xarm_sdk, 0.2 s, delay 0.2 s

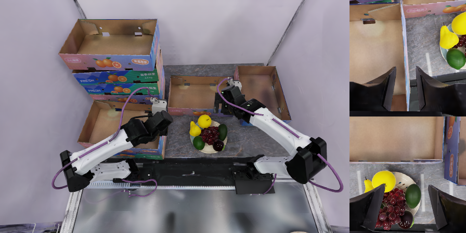R 294 -178 182, 69 0 -72, -7 -100 -7, 85. L 188 142 212, 71 -12 -69, -18 -98 0, 36. Camera -180 47 955, 49 3 -87, -1 -100 -5
right.set_servo_cartesian([294.1, -178.3, 181.7, -174.5, -43.5, -7.6])
right.set_gripper_position(850)
left.set_servo_cartesian([188.4, 142.5, 211.9, -179.7, -46.2, -10.3])
left.set_gripper_position(364)

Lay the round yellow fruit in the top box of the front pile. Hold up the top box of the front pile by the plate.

right.set_servo_cartesian([291.0, -129.2, 160.0, -178.9, -30.9, -3.3])
left.set_servo_cartesian([190.2, 148.3, 220.2, -178.9, -47.0, -7.6])
left.set_gripper_position(359)
